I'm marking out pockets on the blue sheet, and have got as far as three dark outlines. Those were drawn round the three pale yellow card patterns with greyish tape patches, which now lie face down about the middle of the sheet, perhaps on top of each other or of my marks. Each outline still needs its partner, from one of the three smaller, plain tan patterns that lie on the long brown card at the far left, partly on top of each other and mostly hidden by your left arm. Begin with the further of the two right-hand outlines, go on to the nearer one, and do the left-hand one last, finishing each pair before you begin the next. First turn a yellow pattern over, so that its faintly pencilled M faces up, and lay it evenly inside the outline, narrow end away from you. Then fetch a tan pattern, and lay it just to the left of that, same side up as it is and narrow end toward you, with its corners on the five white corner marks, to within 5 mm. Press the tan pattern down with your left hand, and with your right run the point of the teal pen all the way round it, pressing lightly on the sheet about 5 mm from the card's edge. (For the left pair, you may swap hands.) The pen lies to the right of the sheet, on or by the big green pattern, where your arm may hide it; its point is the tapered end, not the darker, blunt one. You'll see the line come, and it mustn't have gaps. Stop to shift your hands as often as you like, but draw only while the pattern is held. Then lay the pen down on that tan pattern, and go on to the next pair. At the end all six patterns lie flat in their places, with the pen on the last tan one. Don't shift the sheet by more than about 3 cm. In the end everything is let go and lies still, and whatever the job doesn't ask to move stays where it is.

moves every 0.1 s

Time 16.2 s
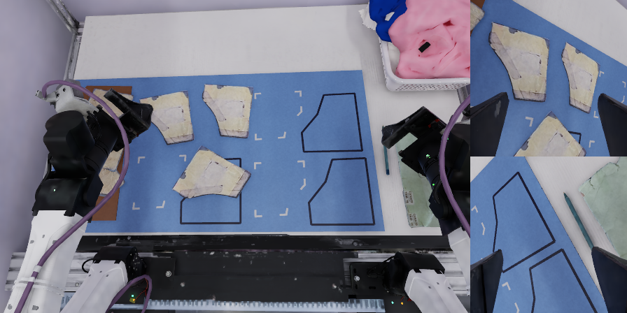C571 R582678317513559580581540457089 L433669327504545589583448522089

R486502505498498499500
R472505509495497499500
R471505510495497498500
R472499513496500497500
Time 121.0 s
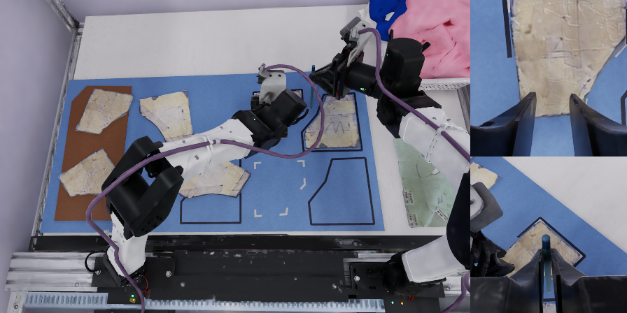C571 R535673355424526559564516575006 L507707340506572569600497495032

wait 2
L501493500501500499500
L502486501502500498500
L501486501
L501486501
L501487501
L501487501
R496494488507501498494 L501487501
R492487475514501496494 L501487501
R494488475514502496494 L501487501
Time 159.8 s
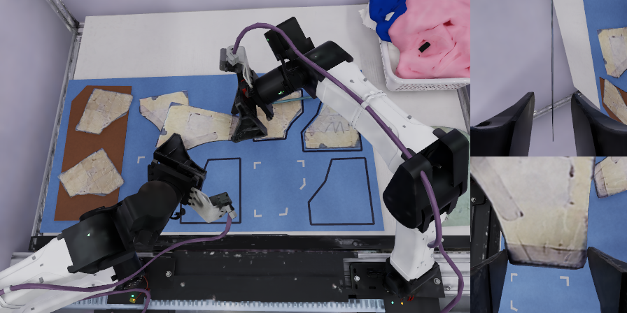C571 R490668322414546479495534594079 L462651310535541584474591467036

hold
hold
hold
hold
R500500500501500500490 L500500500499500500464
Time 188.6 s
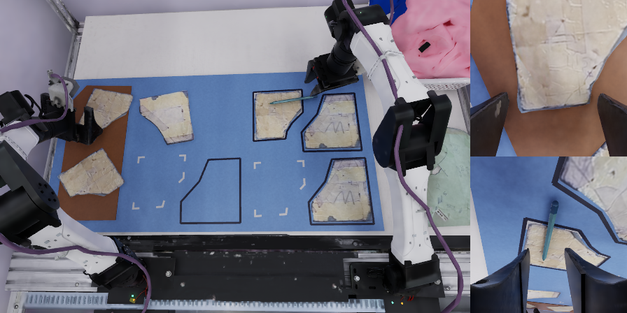C571 R539701364490599504529507404034 L379710345522572566595501467088

R499514493490510503500
R500514493492508502500
R500513496493507502500
R500514497493507502500
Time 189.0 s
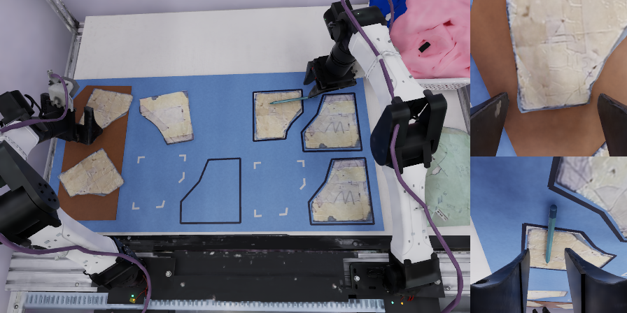C571 R538704365489599501523504403034 L379710345522572566595501467088

R500515498493507502500
R501513496494506501500
R502509494494505501500
R502506494495503501500
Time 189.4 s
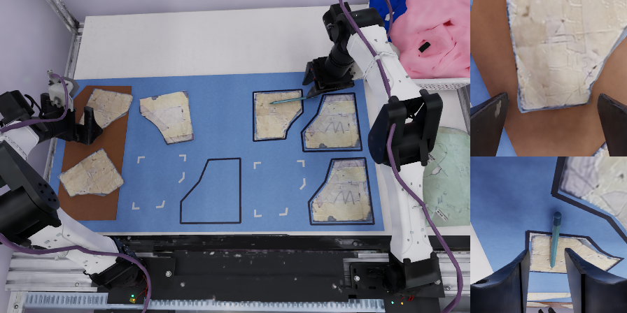C571 R538706366488599500520502402034 L379710345522572566595501467088

R502505494495503501500
R502506494495503500500
R502506494495503500500
R502506493496502500500
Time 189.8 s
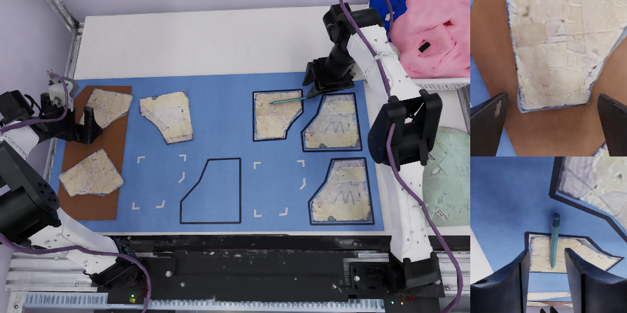C571 R538707365487599498519500402034 L379710345522572566595501467088

R502504495497501500500
R501502496
R501502496
R500502496
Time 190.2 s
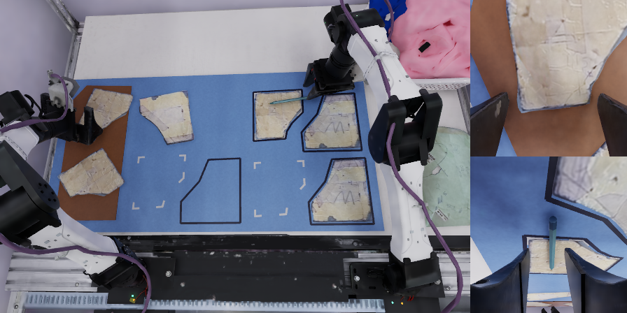C571 R538707365487599497518499402034 L379710345522572566595501467088

R500502497
hold
R500498500
R500498500
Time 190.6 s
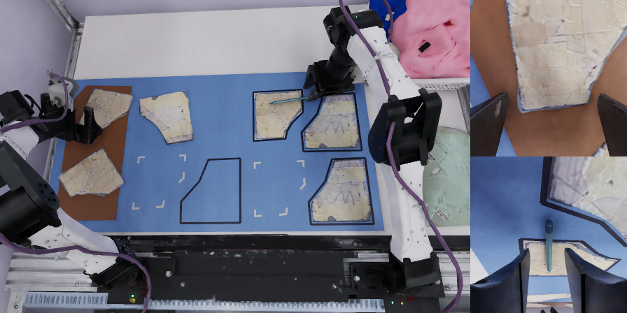C571 R539708364487599495518498402034 L379710345522572566595501467088

R500498500
R500497501
R499496502
R499496502
R499496502
R499496502
R499496502
R499496502
R499496502
R499496502
R499496502
R499500501501500500490 L500503500
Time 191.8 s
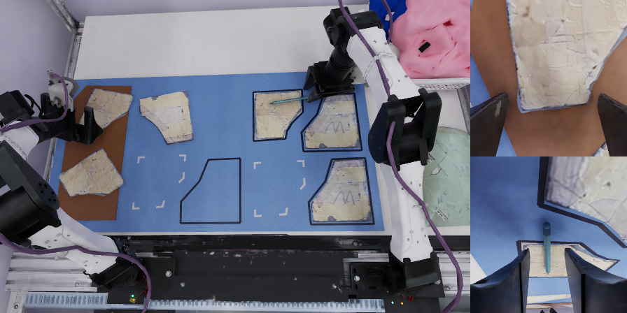C571 R539709364487599495518497402033 L379710345522572566595501467088

R499503501501500500490 L501505499
R499505500501500500492 L501507498499500499500
R500507498 L501509498
R499506498 L500510499
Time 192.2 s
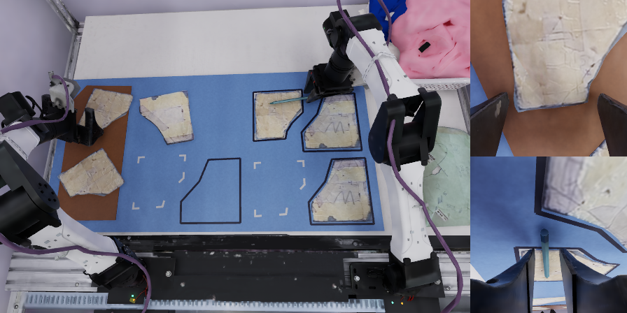C571 R539711363488599494518496402024 L380711344522572566595500467088

R499504500 L500511499499499499500
R499502501 L500510500
R499502501 L499508502
L498507502
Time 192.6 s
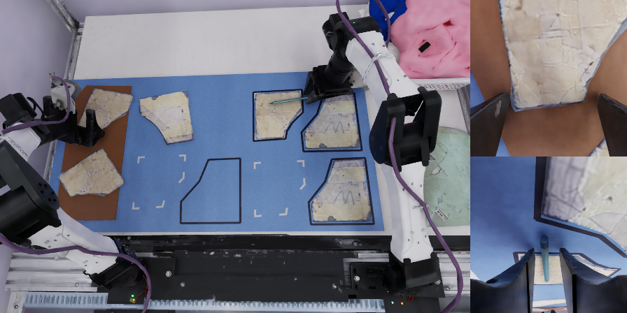C571 R539712363487599495518497402024 L380712344523572565595500467088

L498508502
L498508501
L499508502
L499508501
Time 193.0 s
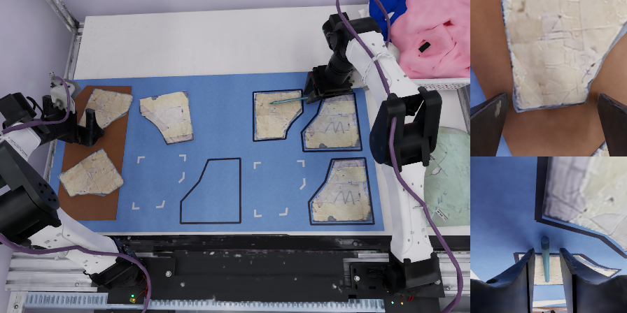C571 R539712363487599495518497402024 L380712345522572566595501468088

L500508500
L500507499
L501505499
L501505499
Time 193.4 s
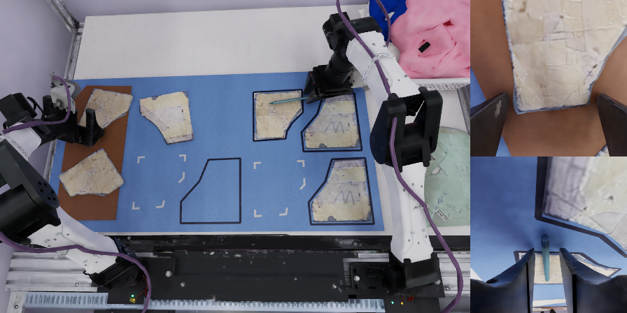C571 R539712363487599495518498402024 L380712345522572566595500468088

L500505498
R500500500500500500494 L500507497
R500500500500500500494 L501508496498500500500
R500500500500500500489 L502508496497500500494
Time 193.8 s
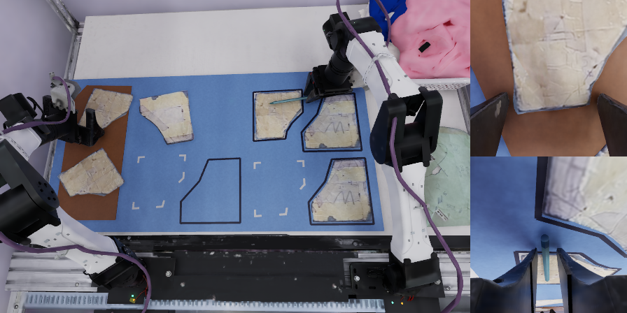C571 R539712363487599495518498402017 L380712345522571566595501468088

R500500500500500500490 L501508495497500499494
R500500500500500500491 L501508495497500499494
R500500500500500500494 L500508494497499499489
R500500500500500500495 L502508495497500499494
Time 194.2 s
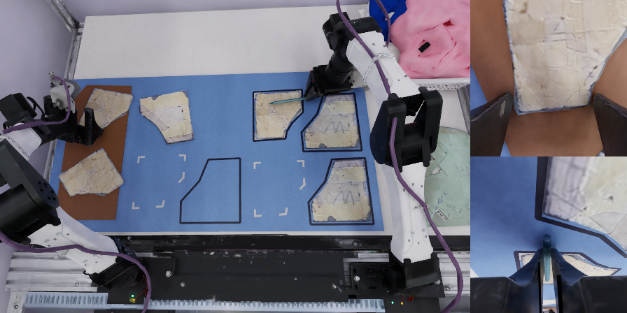C571 R539712363487599495518498402006 L380712345522571567595501468079

R500500500500500500495 L502508494496500500489
R500500500500500500495 L502508494496500500489
R500500500500500500504 L501508494496500500494
L500508493496499500494
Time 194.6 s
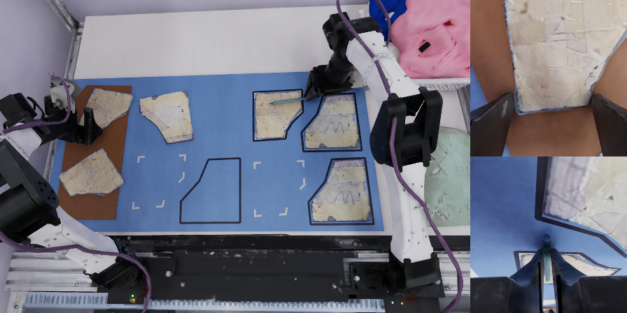C571 R539712363487599495518498402006 L380712345522571567595501468077

L500508493496499500494
L501508493496499500504
L501508493496499500500
L500508493496499500500
L500508493496499500500
L500508493496499500500
L501508493496499500500
L500508493496499500500
R500500500500500500514 L498495500502500502500
R500500500500500500511 L496481507507501503500
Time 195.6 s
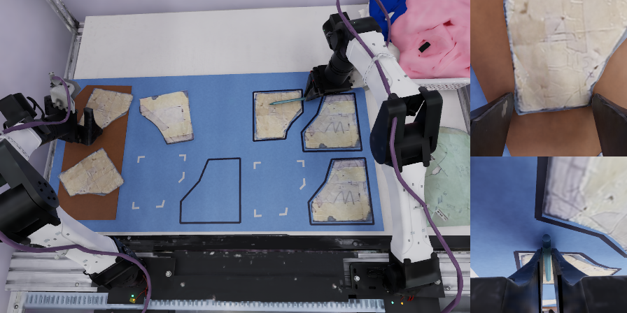C571 R539712363487599495518498402012 L380712345522571567595501468077

R500500500500500500509 L497481507507501503500
L498474508508501503500
L498467509508502503500
R500501499 L498467509508502503500
R500503499 L498467509508502503500
R500502499 L498467509508502503500
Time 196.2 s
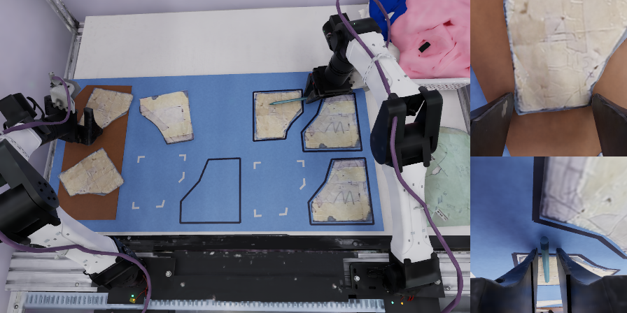C571 R539712362487599495518497402017 L380712346522570567595501468077

L498467509508502503500
R500499502 L498470509507501503500
R500499502 L498478507505501503500
L511485498502500501500
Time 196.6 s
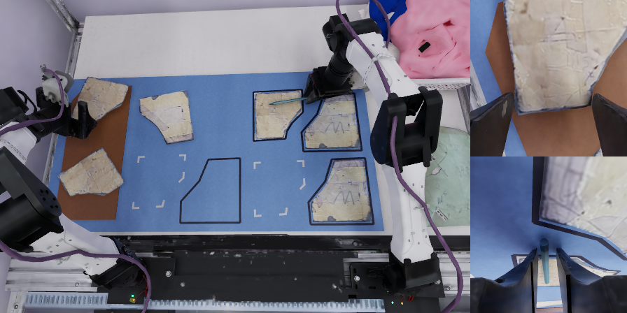C571 R539713363487599495518497402017 L379703348521566572594506467078

L525489488499498500500
L525494486498498499500
R499499501500500500494 L533499482497497498500
R499499501500500500494 L532506480495494498500
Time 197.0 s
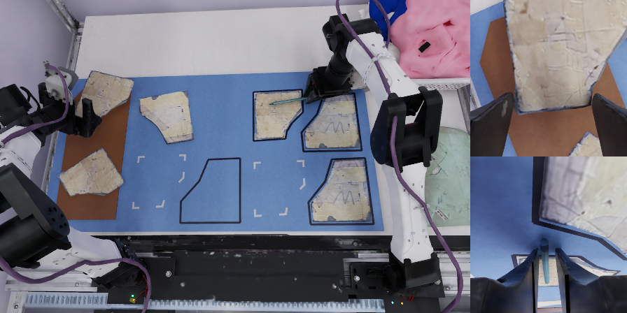C571 R539713363487599495518497402014 L387696346522563574594507466078

R500499501500500500491 L537513474493493498500
R500499502500500500493 L527511481495493500500
R500499502500501500495 L524507484497493501500
R499500501500500500495 L523508484497491501500
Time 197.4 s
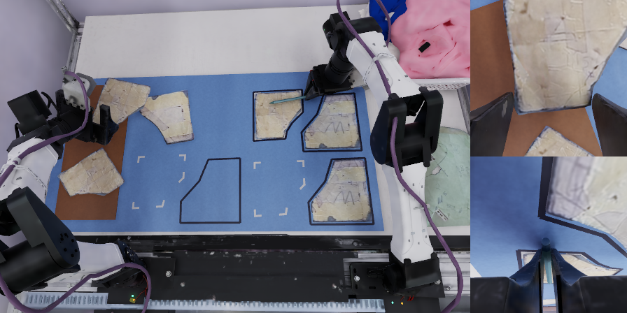C571 R539711364487599497518499402006 L399696340523565573594504467078

R500503498499500500495 L530511479496491500500
R501504497498500500495 L523510485497492501500
R501504497498500500504 L522509486497491501500
R500504497 L521511485497490501500
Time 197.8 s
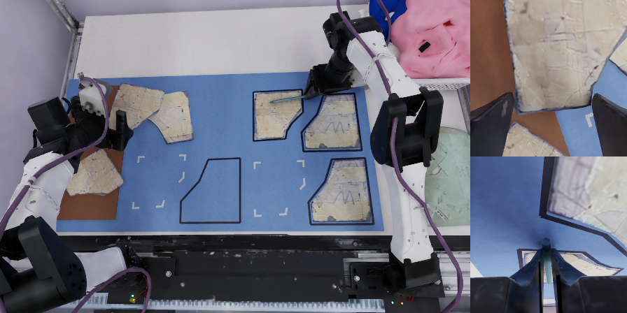C571 R539711364487599497518499402006 L410695335522565573595503469078

R500504497 L529513480496490501500
R500504497 L521512485497491501500
R501504498 L519510486497490501500
R500504499 L519512485497489501500
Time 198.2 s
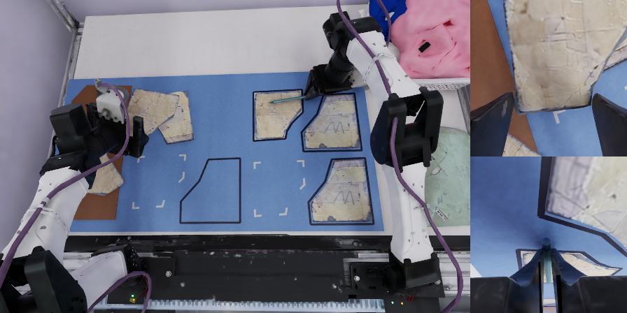C571 R539711363487599496518499402006 L420694330521566572596502471078

R500504499 L527514480496489501500
R500504499 L521512485497491501500
R500503500 L518512486497489501500
R500503500 L518515484495487501500
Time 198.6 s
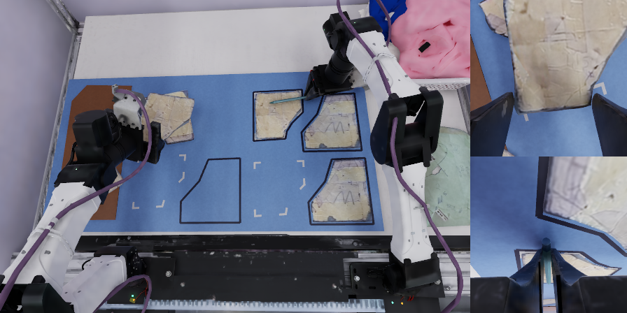C571 R539711363487599496518498402006 L431693326521565573596501472078

R499503500 L525518479494487502500
R500503500 L519516483495489502500
R500502500 L514515484496487502500
L513517483495486502500
